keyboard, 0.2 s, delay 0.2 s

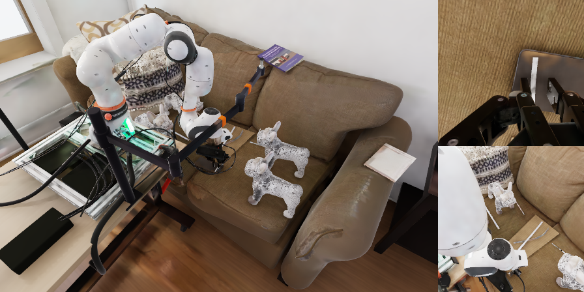R -9 1077 923, 6 99 -8, -94 8 34, 25. Camera 1138, 0 71 70, 100 0 0

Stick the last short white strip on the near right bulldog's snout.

> f3 x1
